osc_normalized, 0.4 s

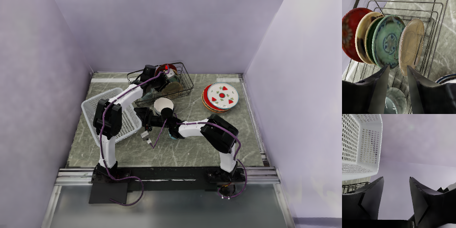R 281 168 206, 15 99 -6, -8 7 99, 49. L 513 29 166, 60 -61 -51, -79 -53 -30, 35. Camera -178 3 969, 51 -2 -86, -1 -100 1

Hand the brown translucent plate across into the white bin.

[0.000, 0.000, 0.000, 0.000, 0.000, 0.000, -0.04, 0.072, -0.046, -0.090, -0.006, -0.007, -0.002, 0.26]
